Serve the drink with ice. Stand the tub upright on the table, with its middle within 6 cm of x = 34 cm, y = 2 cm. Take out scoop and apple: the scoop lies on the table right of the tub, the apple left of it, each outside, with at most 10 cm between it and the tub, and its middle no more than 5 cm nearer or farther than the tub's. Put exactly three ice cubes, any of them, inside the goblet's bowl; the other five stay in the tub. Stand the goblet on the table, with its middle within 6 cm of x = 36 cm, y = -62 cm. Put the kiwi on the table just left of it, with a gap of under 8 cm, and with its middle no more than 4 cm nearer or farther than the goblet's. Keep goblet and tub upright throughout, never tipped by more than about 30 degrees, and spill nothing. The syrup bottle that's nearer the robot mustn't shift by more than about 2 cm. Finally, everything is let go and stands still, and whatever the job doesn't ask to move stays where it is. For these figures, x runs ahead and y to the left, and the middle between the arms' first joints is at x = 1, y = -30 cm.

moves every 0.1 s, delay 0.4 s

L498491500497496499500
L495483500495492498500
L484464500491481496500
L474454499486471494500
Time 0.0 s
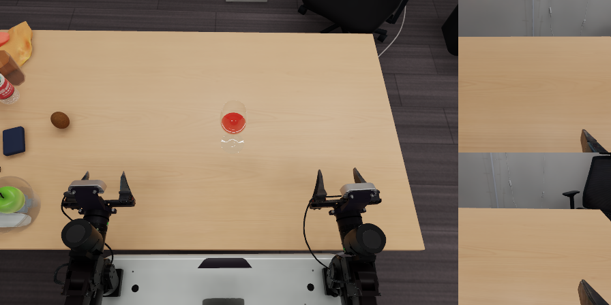C566 R574686319493503600600503507088 L424693319499514599600500501088

L460454497484462492460
L450464494483458491460
L447476491484458491460
L449480490486460492470
L461487491490469494482
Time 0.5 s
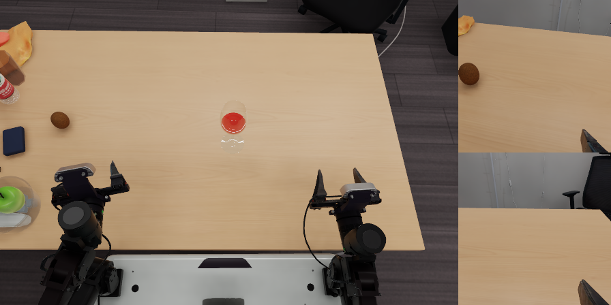C566 R574686319493503600600503507088 L419678320477528593597496525082

L472491492493478496493
L486496493497489498500
L493498495499495500500
L497499497
L498498498
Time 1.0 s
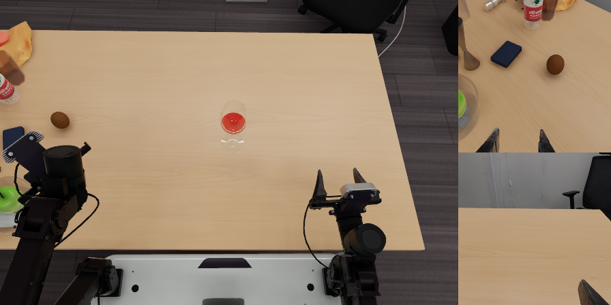C566 R574686319493503600600503507088 L399666319437551559567497574027

L498498498
L498498498
L498498499
L499499499
hold
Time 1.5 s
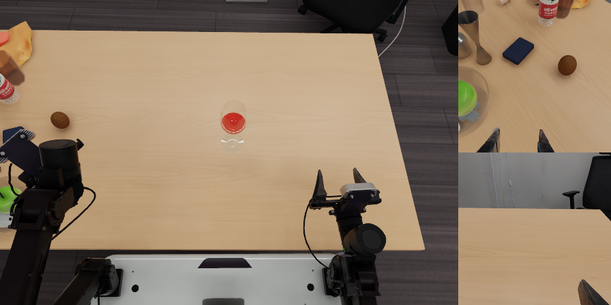C566 R574686319493503600600503507088 L396666318435553554562497578027

hold
hold
hold
L492503498499503500500
L484506496497505500500
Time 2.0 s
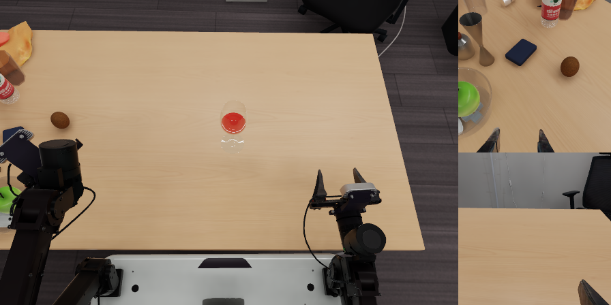C566 R574686319493503600600503507088 L396665318434552553562498579027

L470510501492518499500
L461514508488531498500
L465514507485542498500
L473513503483549498500
L480511487483550498500
L486513474483549497500
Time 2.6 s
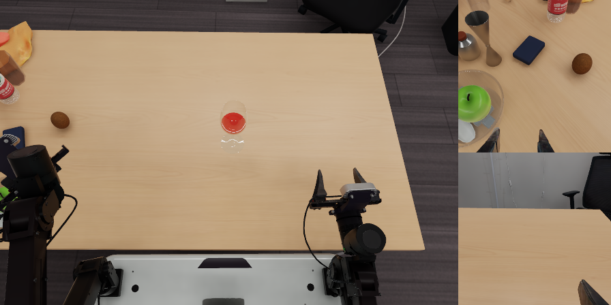C566 R574686319493503600600503507088 L386668315439557554567501574027

L485515471483549497500
L481515473484549496500
L477515478486547496500
L477513481487544496500
L484509486491533497500
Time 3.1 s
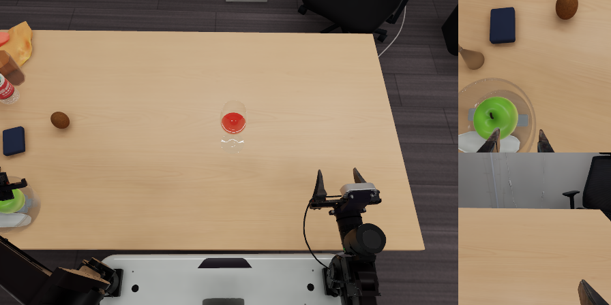C566 R574686319493503600600503507088 L369675308481578559598509519027

L491506488494523497500
L500500494498512497500
L504499499500505497500
L505498501502502498500
L504498502
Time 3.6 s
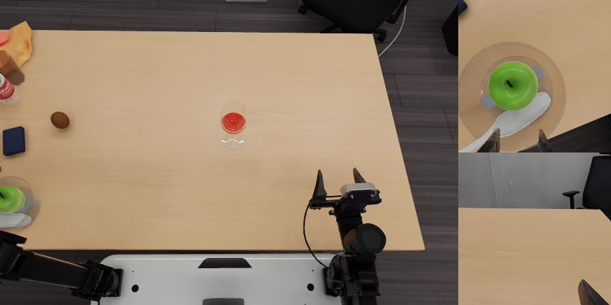C566 R574686319493503600600503507088 L355682298516591539591501458027

L504499502
L504499502
L504499502
L503499502
L502499502
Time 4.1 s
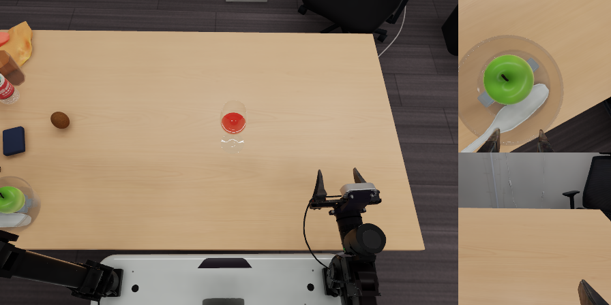C566 R574686319493503600600503507088 L354682296520592535587500451027

hold
hold
hold
L503506499499499503500
L507513497497499505500
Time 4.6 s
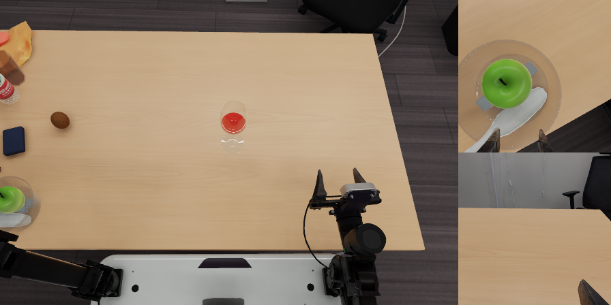C566 R574686319493503600600503507088 L355682297521591536587499451027

L512528494494499512500
L516541492491498518500
L515546492490497521500
L511544493491497522500
L503536496494497517500
L497528499496497513500
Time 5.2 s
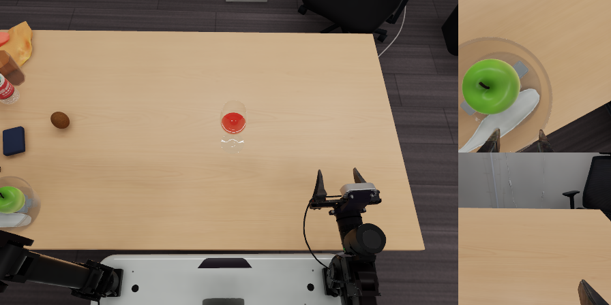C566 R574686319493503600600503507088 L362690295515593533587503451027

L492524503498497509500
L492523504499498506500
L490520505500499504500
L491518505
L492511503
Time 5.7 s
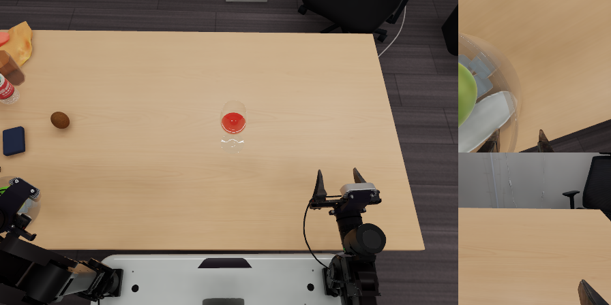C566 R574686319493503600600503507088 L369708293494597523586517452027

L494504501
L495501500499498502474
L496501500499498502474
L495501500499499502486
L497501499
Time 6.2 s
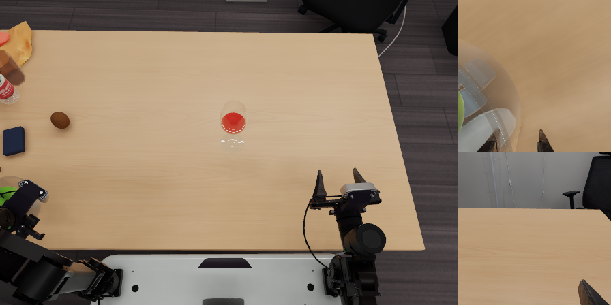C566 R574687319493503600600503507088 L368716294491597523585519452027

L497501499
L497501499
L497501499
L497501499
L498501499
L498501499
L498501499
L498500499
L499501498
L499501498
hold
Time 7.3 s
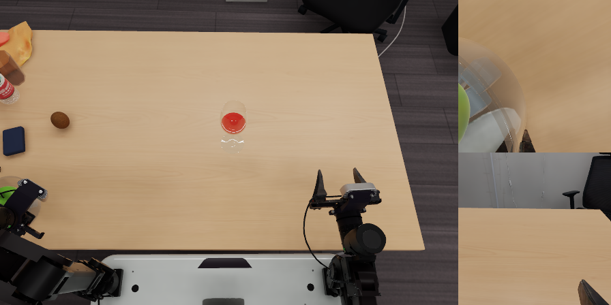C566 R574687319493503600600503507088 L367716295490597523586520452005

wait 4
L500494498
L500488498
L511481503
L522475511
L538478524504501499496
L545484532506500499496
L551490533506499498496
L553493530504498498496
L552493530504498499496
L552493530505498499496
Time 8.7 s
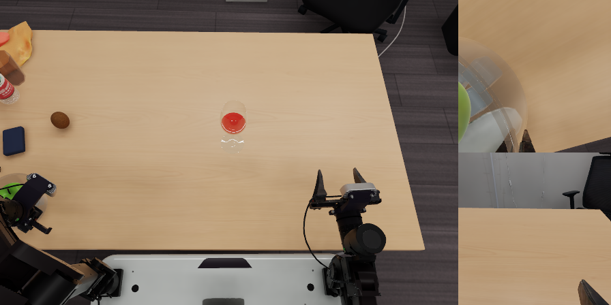C566 R574687319493503600600503507088 L376711297489598518585519451005

L552493530505497498496
L551493530504497498496
L550493530504497499496
L550492530504497499496
L550492530504497499496
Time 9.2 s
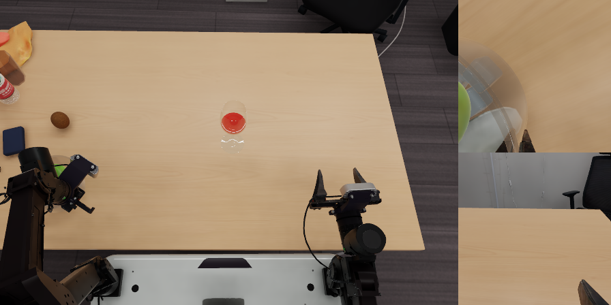C566 R574687319493503600600503507088 L401710310490598519584518450005

L549492530504497499496
L540495525504497499496
L531498521504497499496
L516504513503497500496
L508508509503498500496
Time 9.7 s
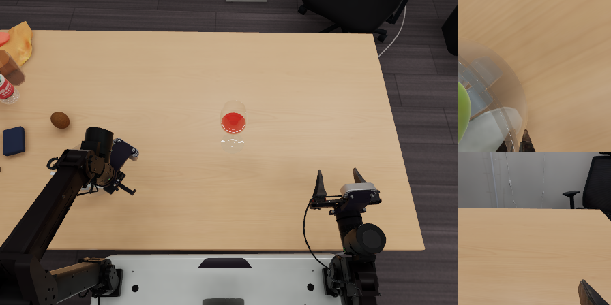C566 R574687319493503600600503507088 L425710322491598519585518450005

L502508506503499500496
L500507504
L502503502
L503501500
L503500500500500498522
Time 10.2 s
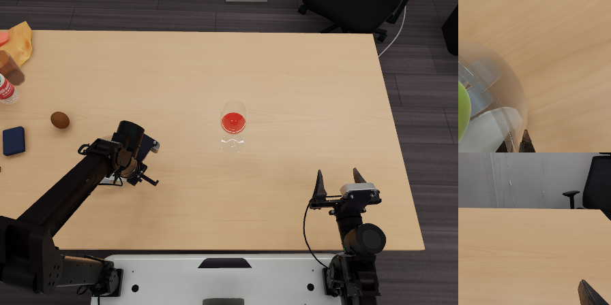C566 R574687319493503600600503507088 L436714328490597520586519452005

L503500500500500498522
L503499499500500498516
L504499498
L504499497
L503499498
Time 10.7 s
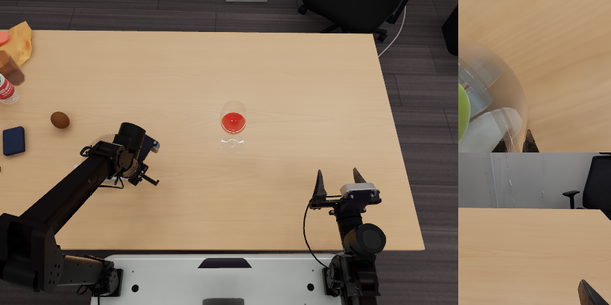C566 R574687319493503600600503507088 L435716329488597523586521453016

L502499498
hold
hold
hold
hold
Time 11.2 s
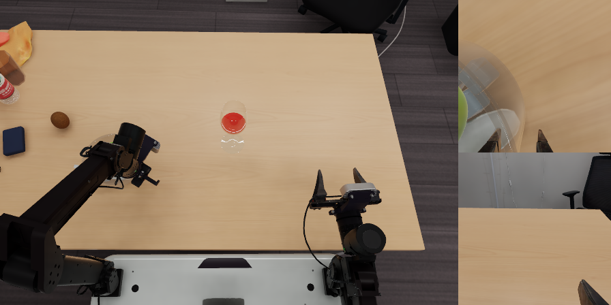C566 R574687319493503600600503507088 L436716329490597523586520453025

L501493498
L502485497500501499500
L500469495501500496500
L497458494501500494500
L479457499502500491540
L464464504503501488540
L455475508503502487540
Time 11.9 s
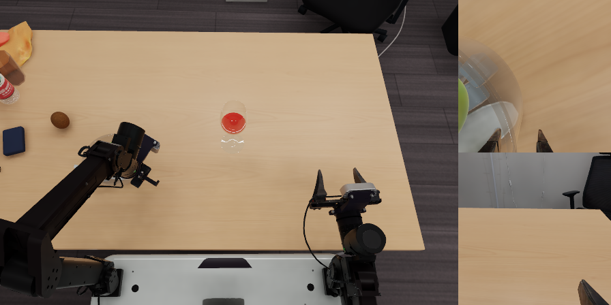C566 R574687319493503600600503507088 L436712328492597523586518453025

L457481511504504486530
L468488510503504489518
L480493507503504492507
L493496504502504495500
L498498503501503498500
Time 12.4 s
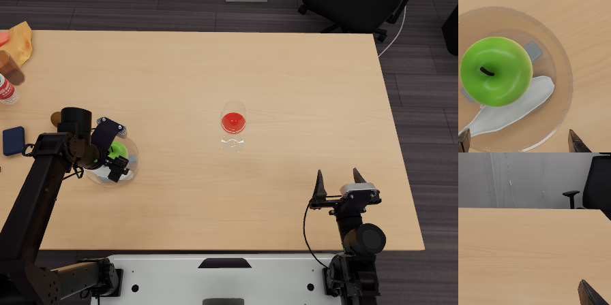C566 R574687319493503600600503507088 L422695329507596528590506457075

L501499502
hold
hold
hold
hold
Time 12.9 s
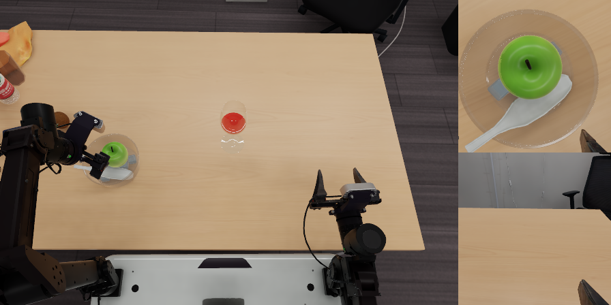C566 R574687319493503600600503507088 L414692331516594530589499455087

hold
hold
hold
L503505505497499501500
L507510509493499503500
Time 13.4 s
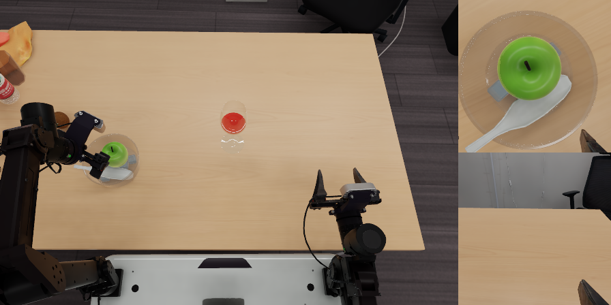C566 R574687319493503600600503507088 L414692331517594530589499454087

L513519515487499507500
L515526519483498510500
L512528516485497509500
L506526509490497507500
L500524504495497504500
L500525503498498503500
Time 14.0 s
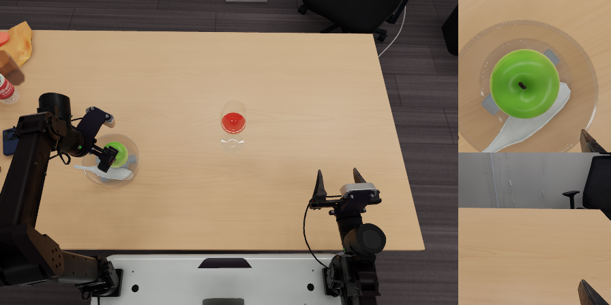C566 R574687319493503600600503507088 L419697337513597520588498453087

L499523502
L499521502
L499512502
L498505501
L499501500500500501474
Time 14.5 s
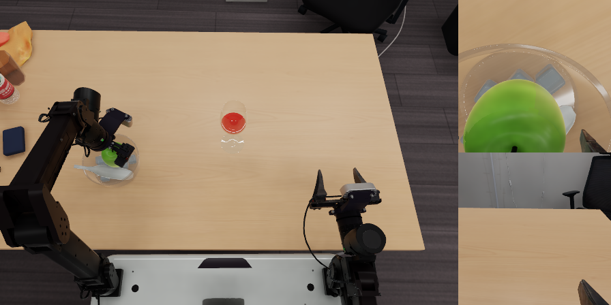C566 R574687319493503600600503507088 L422709341507599507589497455087

L499501499500500501474
L499501499500500501484
L499501499500499501493
L499500499500499501495
L499500499500500501495
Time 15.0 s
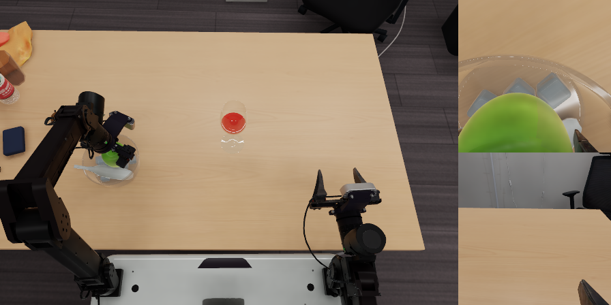C566 R574687319493503600600503507088 L422713341506599508589498455073

L499500499500500501495
L499500499500500501505
hold
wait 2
L499492499
L499483499500502500500
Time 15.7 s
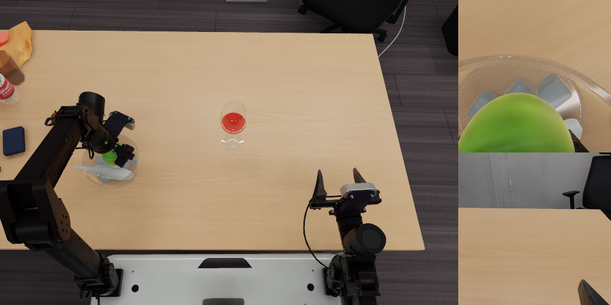C566 R574687319493503600600503507088 L422713341506599508589499455067

L495463499500505500500
L492447501501509499500
L472452499502515499500
L454467493500521499500
L437483491499525500500
L433490493500529500500
L437499494500530499500
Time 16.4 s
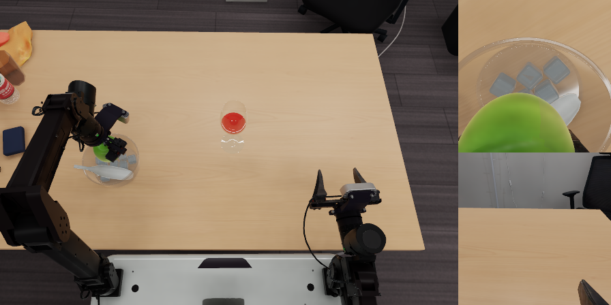C566 R574687319493503600600503507088 L418701341505600508586500449067

L442503495501529498500
L462524498501524498500
L479542501502520498500
L494549504502514498500
L497545507503509498500
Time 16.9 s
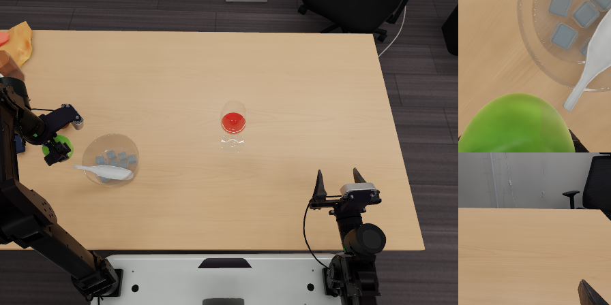C566 R574687319493503600600503507088 L387695337505600503564499423067

L499529508504505499500
L500519508504503499500
L501507507503502499500
L502502505503501498500
L503498504502501498518
